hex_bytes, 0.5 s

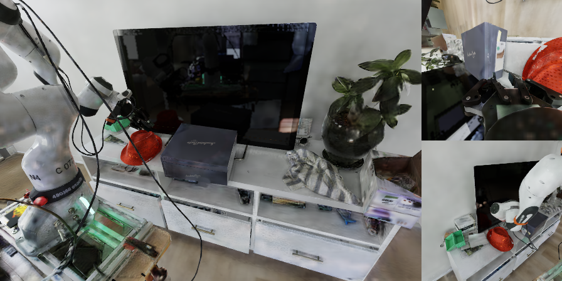R -342 512 941, 72 69 -14, -66 73 19, 42. Camera 695, -3 54 84, 100 6 0

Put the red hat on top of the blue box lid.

6EAAA962037A81778A839
